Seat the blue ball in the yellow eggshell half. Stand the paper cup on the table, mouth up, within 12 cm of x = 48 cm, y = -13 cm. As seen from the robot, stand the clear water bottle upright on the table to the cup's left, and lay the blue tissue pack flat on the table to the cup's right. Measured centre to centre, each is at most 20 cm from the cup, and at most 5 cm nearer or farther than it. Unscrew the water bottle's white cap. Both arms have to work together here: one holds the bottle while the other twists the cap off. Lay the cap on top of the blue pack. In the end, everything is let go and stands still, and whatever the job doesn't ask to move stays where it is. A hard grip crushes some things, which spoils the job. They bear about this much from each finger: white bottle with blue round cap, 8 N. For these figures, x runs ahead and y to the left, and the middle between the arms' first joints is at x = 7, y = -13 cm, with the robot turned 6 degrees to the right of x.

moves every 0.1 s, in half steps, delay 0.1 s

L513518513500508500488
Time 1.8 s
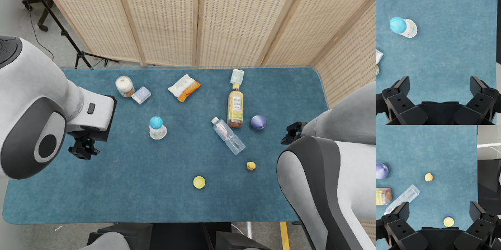C569 R568637278500600499490499400085e556552161 L444634294499600503488503401085e432551175

L523536528500514500488
L532552539498516500491
L530548539498518500500
L529540537498518500500
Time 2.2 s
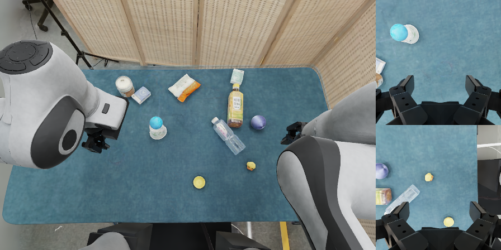C569 R568637278500600499490499400085e556552161 L449642299499600502478502402073e432548183

L531540535500516498500
L531544535498516498500
L531544535498516500500
L531542537498516500500
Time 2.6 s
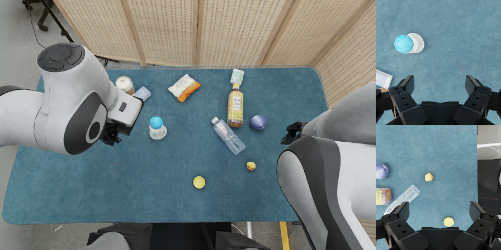C569 R568637278500600499490499400085e556552161 L455651306500600502466501406073e433545195

L531542537500518500500
L529544535500518500500
L529542535500516500500
L529544537498516500500
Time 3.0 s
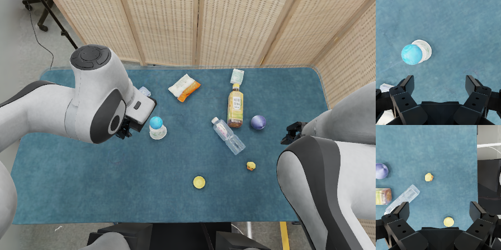C569 R568637278500600499490499400085e556552161 L461660313500600501454501411073e436543209

L529544537498518500500
L527540535498516500500
L523532528500512500500
L518526522500510500500
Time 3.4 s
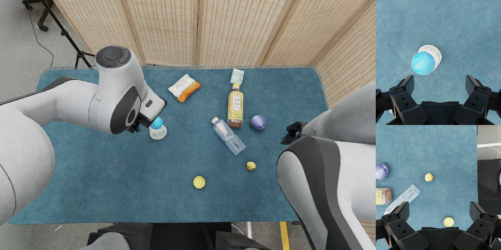C569 R568637278500600499490499400085e556552161 L466668320500600500443500418073e439544221

L509514513
L509512511500504500500
L509512513500506500500
L511516513
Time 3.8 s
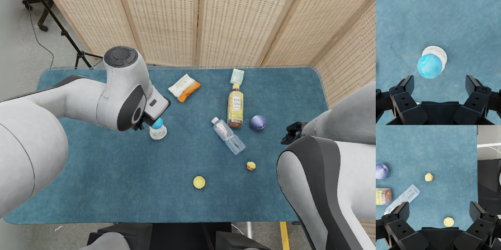C569 R568637278500600499490499400085e556552161 L468671322500600500439500420073e440545226

L509516511500504500500
L509510509
L507510509500504500500
L507512511498504500500
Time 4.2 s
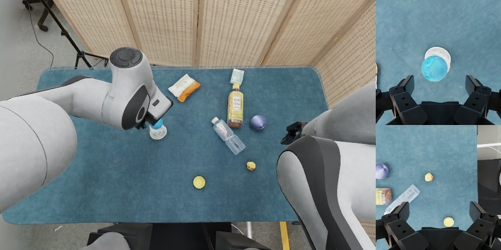C569 R568637278500600499490499400085e556552161 L470674324500600500437500422073e441546230

L507510509
L504506504
hold
hold
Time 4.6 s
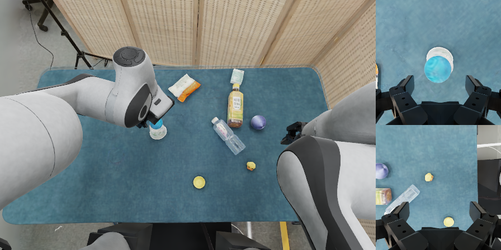C569 R568637278500600499490499400085e556552161 L471675325500600500436500423073e442547233

hold
L504520502500502500500
L506538503
L506536503
L504528502
L502518502
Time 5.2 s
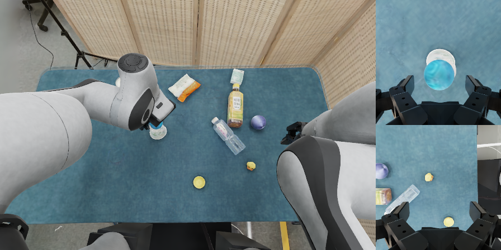C569 R568637278500600499490499400085e556552161 L472682326500600499435500424073e443548237

L502524500
L502520500
L500512500
L500510500
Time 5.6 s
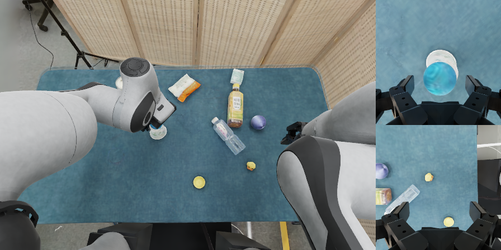C569 R568637278500600499490499400085e556552161 L472685326500600499435500424073e444549239

L500516500
L500518502
L500516502
L500510502
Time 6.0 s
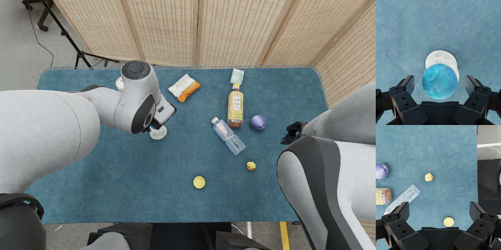C569 R568637278500600499490499400085e556552161 L472688326500600499435500424073e444550241

L500506502
hold
hold
hold
L500500500500500500460
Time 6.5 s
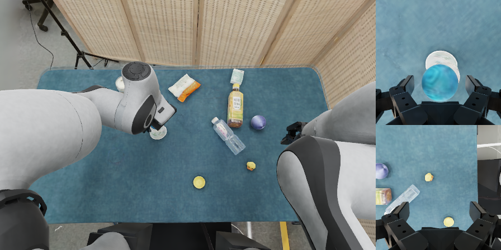C569 R568637278500600499490499400085e556552161 L472689326500600499435500424073e445550242

L500500500500500500460
L500500500500500500460
L500500500500500500460
L500500500500500500460
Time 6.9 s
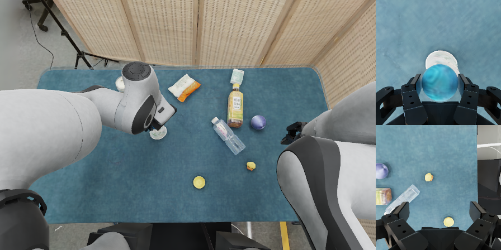C569 R568637278500600499490499400085e556552161 L472689326500600500435500424047e445550242

L500500500500500500460
L500498500500500500461
L500494500500500500461
L512474485500502500461
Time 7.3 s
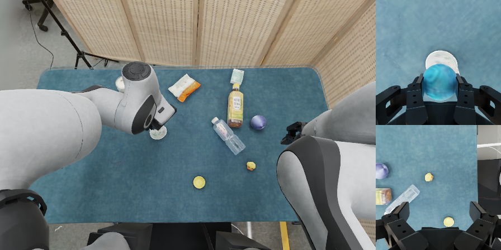C569 R568637278500600499490499400085e556552161 L472689326500600500435500424039e445550241

L523452466500504500490
L537466447500506500490
L540496440500508500490
L540524444500508500490
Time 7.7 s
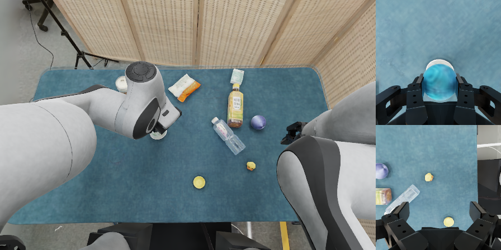C569 R568637278500600499490499400085e556552161 L477682319500600500432500426039e444547233

L539518450500506498490
L539510448500506500490
L537508445500508500490
L540510444502508500490
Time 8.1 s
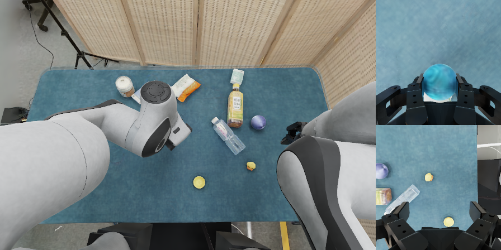C569 R568637278500600499490499400085e556552161 L486687308500600499428499430039e446547231

L537512447502506498490
L537512447500506500490
L537512445500506500490
L539512446500508500490
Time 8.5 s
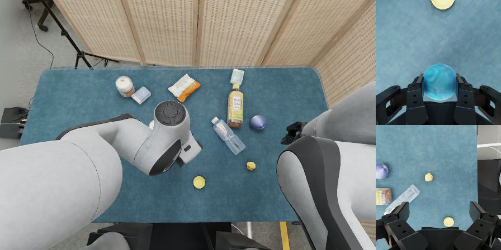C569 R568637278500600499490499400085e556552161 L494689297500600500424500434039e447546228

L537512445500508500490
L537512447500506500490
L539510450502506498490
L521508468
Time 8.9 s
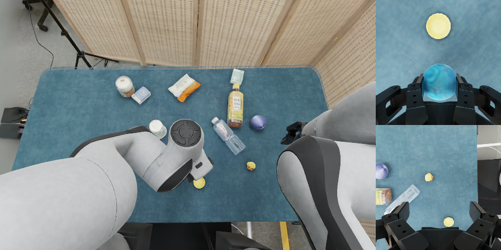C569 R568637278500600499490499400085e556552161 L503692286500600500421500439039e449546226

L517508473500504500490
L518506476
L527508466500506500490
L516506477
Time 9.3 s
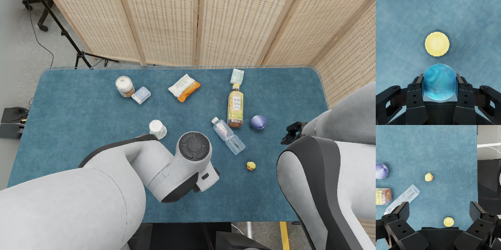C569 R568637278500600499490499400085e556552161 L508694279500600500419500442039e451546226

L507506487
L507504487
L514504483500502500490
L512504485
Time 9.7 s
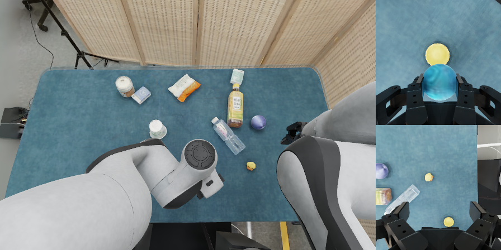C569 R568637278500600499490499400085e556552161 L510695276500600500418500443039e452547226

L507504489
L507504489500502500490
L509504487
L507504489
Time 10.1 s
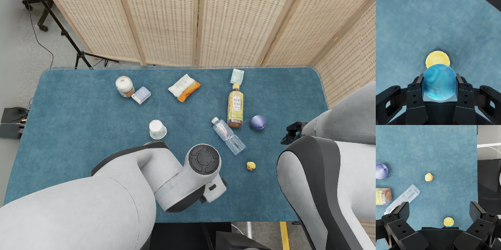C569 R568637278500600499490499400085e556552161 L512695273500600500417500444039e453547226

L503502492
hold
hold
hold
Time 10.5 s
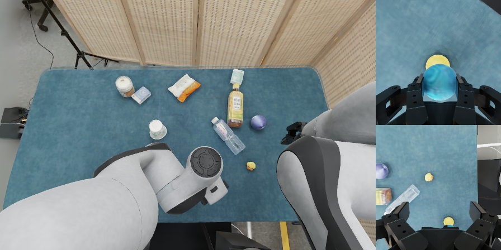C569 R568637278500600499490499400085e556552161 L513696272500600500417500444039e453547226

L504514496500502500490
L509526495
L511532495
L506526501
L502516504
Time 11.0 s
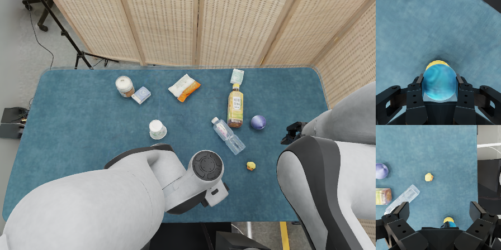C569 R568637278500600499490499400085e556552161 L514700271500600500417500445039e456549230

L502514502
L502510500
L502512502
L500512502
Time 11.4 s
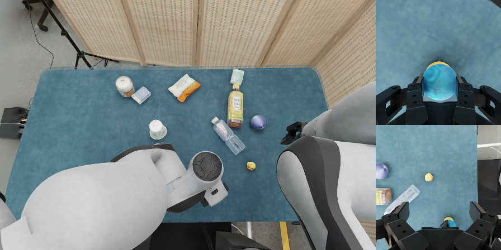C569 R568637278500600499490499400085e556552161 L514703271500600500417500445039e458550233

L502518502
L502514502
L502506502
hold
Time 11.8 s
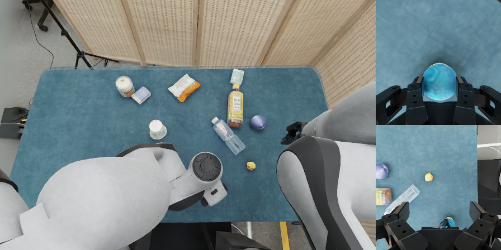C569 R568637278500600499490499400085e556552161 L514706271500600500417500445039e459551235

hold
hold
L500500502500500500539
L500500502500500500539
L500500500500500502539
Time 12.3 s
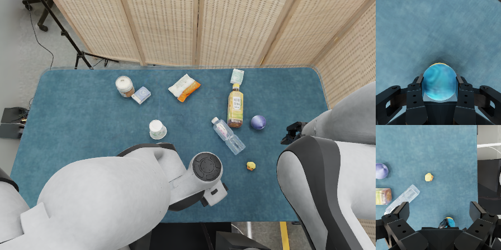C569 R568637278500600499490499400085e556552161 L514706271500600500417500445043e459551235

L500500500500500502532
L498452502502498502523
L495406506502498502515
L478396524507488511506
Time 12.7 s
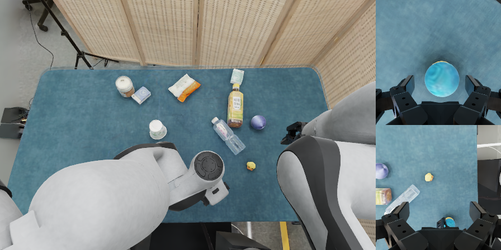C569 R568637278500600499490499400085e556552161 L515700272500600501417500444075e457550232

L464428539510478519500
L456480558512476523500
L460496562510476521500
L460500558512476521500
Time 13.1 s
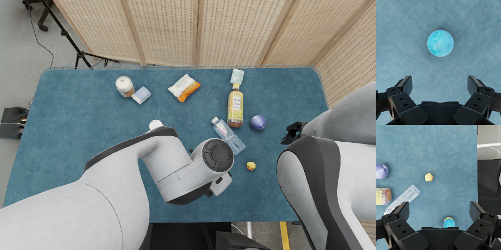C569 R568637278500600499490499400085e556552161 L507687281486599507427495432078e450545222

L462500557512476521500
L462500557512478521500
L462502559512478521500
L462502559512476521500
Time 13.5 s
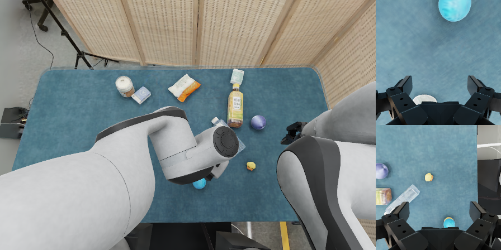C569 R568637278500600499490499400085e556552161 L499687293470595511442491419078e452547229

L464500559512476521500
L462500557512476521500
L460500558512478521500
L462502557512478519500
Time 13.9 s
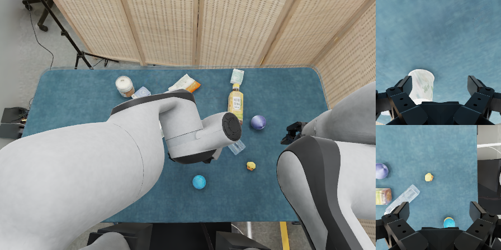C569 R568637278500600499490499400085e556552161 L490687305454588513459492409078e455551237

L464500557512476519500
L467500551512478519500
L474500544508484517500
L481500532507488513500
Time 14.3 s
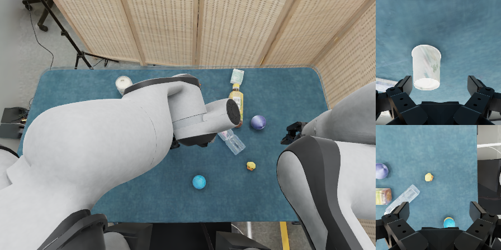C569 R568637278500600499490499400085e556552161 L482687316440579511476495403078e458555245

L490500517503492508500
L490500515503494506500
L490500515503492506500
L488500519503492506500
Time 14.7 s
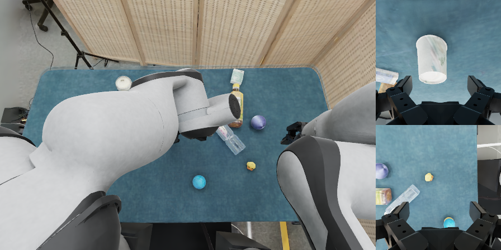C569 R568637278500600499490499400085e556552161 L479686320435575510482497402078e460558249

L492502517503494506500
L493502511503496506500
L493500511502496504500
L493500511502494504500
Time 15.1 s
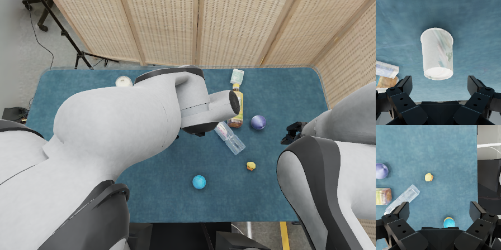C569 R568637278500600499490499400085e556552161 L477686324431572509486499401078e462560251

L493500513502494504500
L497502506
hold
hold
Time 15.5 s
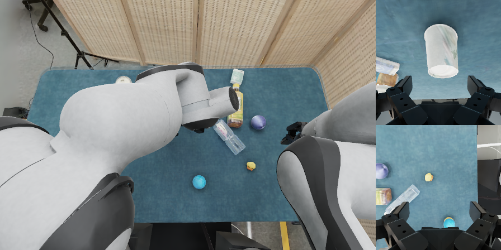C569 R568637278500600499490499400085e556552161 L476687326430571507489500401078e462561253

hold
L482512496
L466526495
L460534498
L466532501
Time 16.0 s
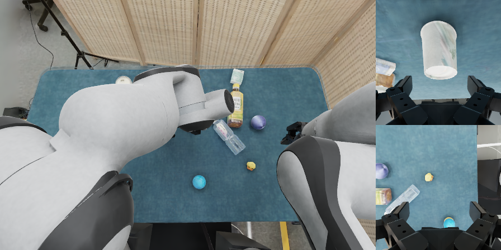C569 R568637278500600499490499400085e556552161 L471690325429570507490499401078e462561253

L484518502
L488518501
L488518503
L482520502
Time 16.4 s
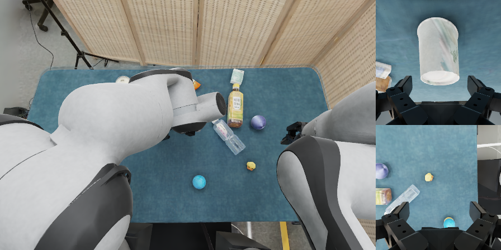C569 R568637278500600499490499400085e556552161 L467693325430571507489500401078e461562255

L488514501
L494510501
L494510501
L490514501
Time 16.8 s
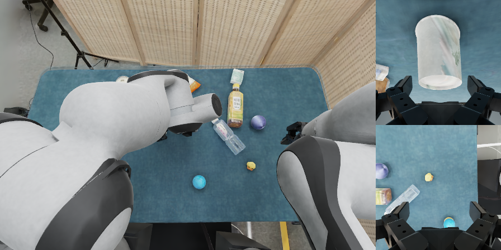C569 R568637278500600499490499400085e556552161 L465696325430571507489500401078e461562256

L488514503
L490514503
L492512501
L496508500
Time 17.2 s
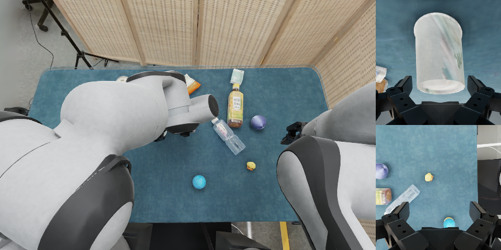C569 R568637278500600499490499400085e556552161 L463698326430571507489500401078e461563257

hold
hold
hold
L500502500500500500469
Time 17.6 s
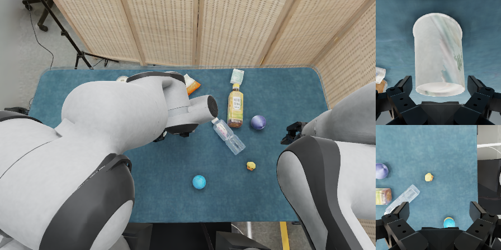C569 R568637278500600499490499400085e556552161 L462698326430571507489500401078e461563257

L500502498500500500469
L500502498500500500472
L500502500500500500481
L500502500500500500490
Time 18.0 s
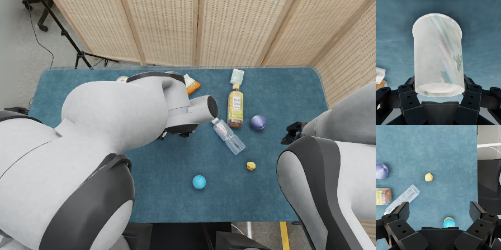C569 R568637278500600499490499400085e556552161 L462699326430571507489500401052e461563257

hold
L500498500
L500496500
L506452499501500494500
L514410497499500490500
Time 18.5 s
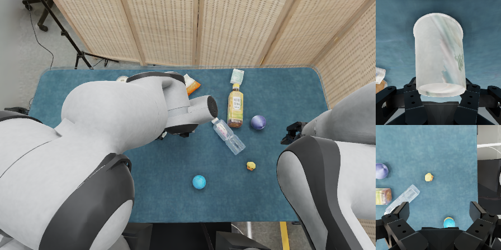C569 R568637278500600499490499400085e556552161 L463698326430571508489500401047e460562255

L525384492498500480500
L533398487497498472500
L521456490496498482500
L503492494
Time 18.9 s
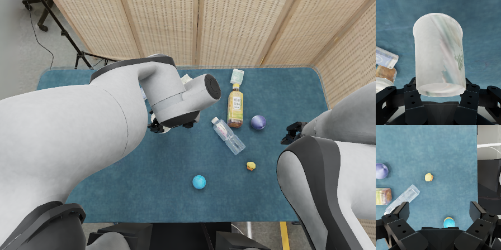C569 R568637278500600499490499400085e556552161 L468677325441581507490501401047e453553244

L498514496
L502504500
L500492502
L498496500
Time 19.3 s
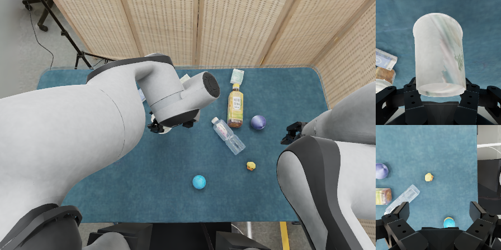C569 R568637278500600499490499400085e556552161 L468678325442581506490500400047e452552243

hold
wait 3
R476496516497506512500 L508490499500500484500
R451492531493510525500 L512478499499500466500
R437490544489512531500 L506466497498500458500
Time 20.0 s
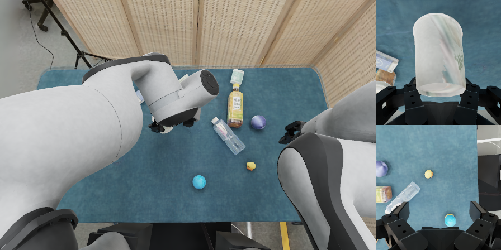C569 R564637280494600498487497401085e556551163 L470677325448585506490501400047e451551241

R442490543489512529500 L503468494498500460500
R444490539491512527500 L515480493496500461500
R442488537493512529500 L517478494496498461500
R442490539491512529500 L511474495496498461500
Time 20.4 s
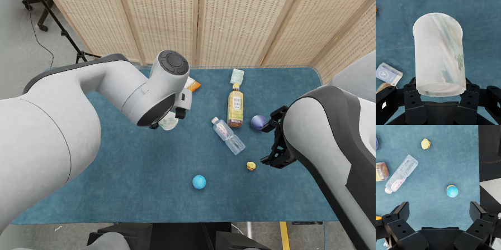C569 R552635288472596493480487403085e560546176 L472670325476597504491502400047e444547231

R442492539491512529500 L511472495498500460500
R442490541491512529500 L513474493498500460500
R442488539491512529500 L513474495498500462500
R444488539491512529500 L513472495498500462500
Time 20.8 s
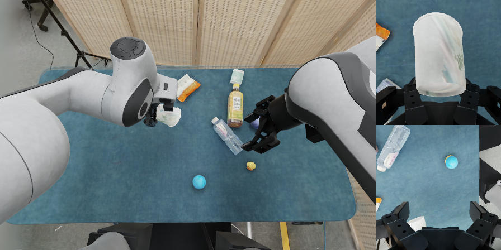C569 R539633296451587491475476406085e562544186 L475664324505600502493502400047e440545224

R444490541491512529500 L515472495498500460500
R442492539491512527500 L513474493496500459500
R442490539491512527500 L515472495496500459500
R442488541491512529500 L516472498498500460500
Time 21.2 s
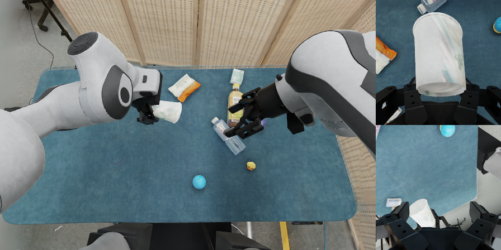C569 R527631304433574492472465411085e562543196 L477659324533594500495502400047e437544220

R444488541491514529500 L516470498498500460500
R446492541493512529500 L515470495498500462500
R442492539493512529500 L512468497498500462500
R444490539493512529500 L512470497498500462500
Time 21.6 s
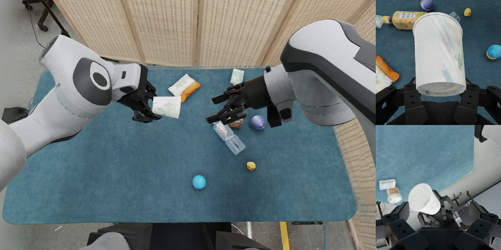C569 R515629312418557495473453416085e562544205 L481652323559581499496502400047e435544220

R450490537493510525500 L510474497498500464500
R465494525496506516500 L508484501498500476500
R472496519497506514500 L508488501500500482500
R474494518497506514500 L508486501498500482500
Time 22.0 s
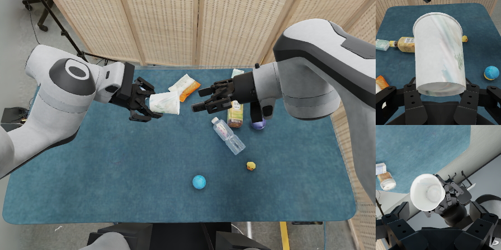C569 R506627318410543499475446420085e560545212 L483648323575566499497502400047e434544221

R474498518497506514500 L504488498498500482500
R478498516497504510500 L502492500499500486500
R483496514497504508500 L506490501499500490500
R489496509 L504494500499500494500
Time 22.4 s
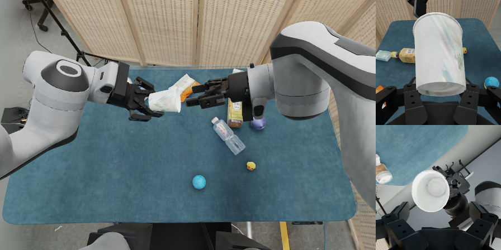C569 R502626321407536502476442422085e560545215 L484645323582557499498501400047e434544223

R494500503 L502492500499500490500
L504488500500500482500
L506486499500502480500
L504488500498500482500
